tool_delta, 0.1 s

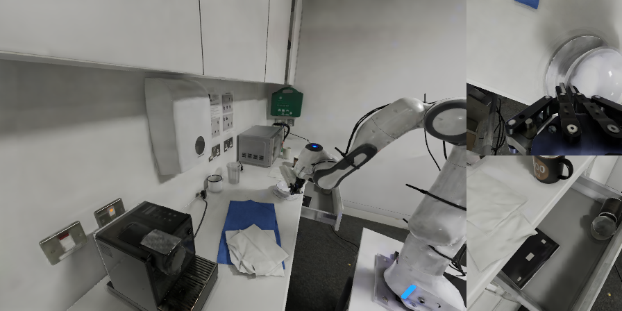R 336 562 860, -8 93 35, -14 -36 92, 7. Camera 606, 0 36 93, 100 0 0

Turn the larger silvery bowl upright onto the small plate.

R500499506499502500495
